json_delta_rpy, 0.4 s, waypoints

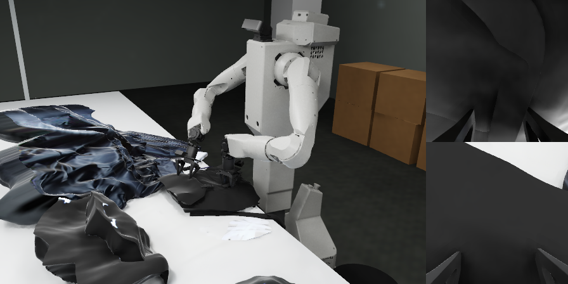R 490 -18 106, 43 32 -84, 58 -82 -1, 71. L 304 101 74, 2 2 -100, -53 85 0, 46. Camera 967 1698 927, -32 -88 -34, -94 34 0

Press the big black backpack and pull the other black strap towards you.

{"right": {"position": {"x": -3.8, "y": -7.7, "z": -15.8}, "rotation": {"roll": -2.3, "pitch": 1.3, "yaw": -0.6}, "grip": 0.80}, "left": {"position": {"x": -12.7, "y": -7.2, "z": -1.0}, "rotation": {"roll": -1.3, "pitch": 1.0, "yaw": 0.0}, "grip": 0.44}}
